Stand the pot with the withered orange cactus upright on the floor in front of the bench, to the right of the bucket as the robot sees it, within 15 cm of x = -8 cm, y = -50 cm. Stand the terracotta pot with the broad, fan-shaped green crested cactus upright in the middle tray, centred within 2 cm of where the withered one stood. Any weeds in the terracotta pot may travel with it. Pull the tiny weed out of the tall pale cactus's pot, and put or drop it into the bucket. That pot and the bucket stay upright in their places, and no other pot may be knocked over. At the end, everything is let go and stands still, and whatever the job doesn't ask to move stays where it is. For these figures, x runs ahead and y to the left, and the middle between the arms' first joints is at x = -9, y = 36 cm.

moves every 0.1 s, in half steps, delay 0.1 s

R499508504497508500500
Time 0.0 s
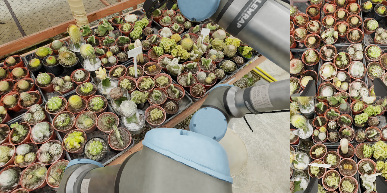C556 R515592399473588540582499558087 L380591301471588538581501559087

R501516508494518501500
R503540520488544504491
R505558528483562503491
R505578538475582504482
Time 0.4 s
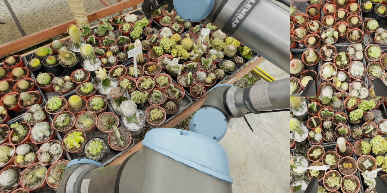C556 R515598402480590539592504538078 L380591301471588538581501559087

R504586542472590505490
R508592545471598506481
R506588543471600506490
R506588543471600506481
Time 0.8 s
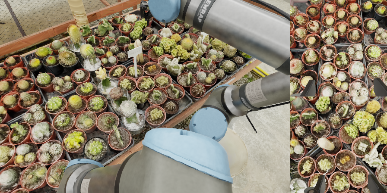C556 R516614410498596529597509480059 L380591301471588538581501559087

R503588544471600506491
R503590544472600505482
R505588545472600505491
R506590543471600506481
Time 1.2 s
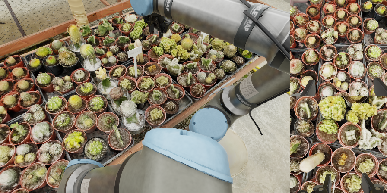C556 R517630417507599510566503425040 L380591301471588538581501559087

R503590544471598506490
R499606543474596506483
R497622542477596506492
R496628534485576504491
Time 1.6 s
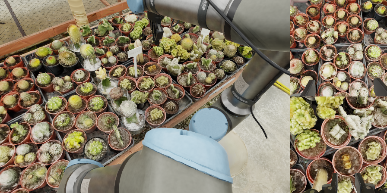C556 R517648425502599490511490401022 L380591301471588538581501559087

R496622524490556503500
R494588513497528500500
R495560507500518500500
R498524503500506500500
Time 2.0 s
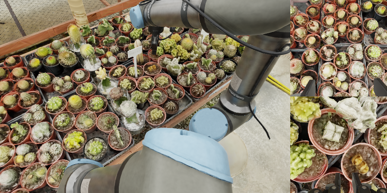C556 R516665428498599486486486402021 L380591301471588538581501559087

R500512500
hold
hold
hold
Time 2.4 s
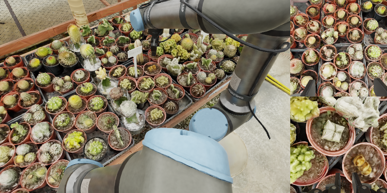C556 R516667428498599486485486402021 L380591301471588538581501559087

R500510500
R498520499
R498546496
R499564494
R499566492
R497554493
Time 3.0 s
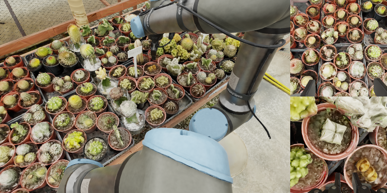C556 R516676428498599486484486402021 L380591301471588538581501559087

R497536493
R498528496
R498514496500500500478
R498508499500500500478
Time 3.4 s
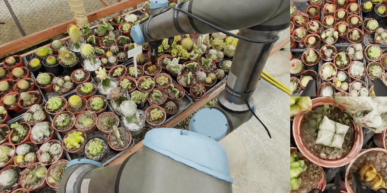C556 R516682427498599486484486402020 L380591301471588538581501559087

R498502499500500500480
R498502499500500500495
R498502499500500500495
R498502499500500500495
R498490499
R498478499
R500456500
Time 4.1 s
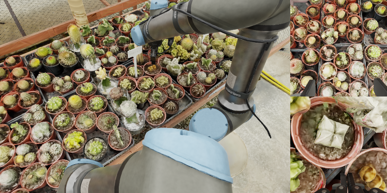C556 R516681427498599485484485402005 L380591301471588538581501559087

R499440502
R500410500
R500390500
R500384500
